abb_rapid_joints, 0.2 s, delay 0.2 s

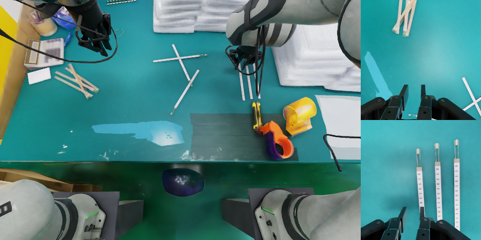R joints 21 30 -14 -118 16 147 0, 584 -275 40, 0 1 -100, -11 -99 -1, 24. L joints 32 -1 -43 -128 -2 126 -80, 506 233 237, 0 0 -100, 93 -37 0, 24. Camera 67 -1 704, 37 -1 -93, -2 -100 0
T_ROB_R: MoveAbsJ [21.2,30.3,-14.5,-118.2,15.6,146.7,0.4], vmax, fine, tool0;
T_ROB_R: g_MoveTo 24.4;
T_ROB_L: MoveAbsJ [31.9,-1.3,-42.9,-128.1,-1.7,126.2,-79.7], vmax, fine, tool0;
T_ROB_L: g_MoveTo 24.0;

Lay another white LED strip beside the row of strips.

T_ROB_R: MoveAbsJ [32.4,35.3,-18.9,-106.9,18.2,139.6,38.6], vmax, fine, tool0;
T_ROB_R: g_MoveTo 23.7;
T_ROB_L: g_MoveTo 24.1;
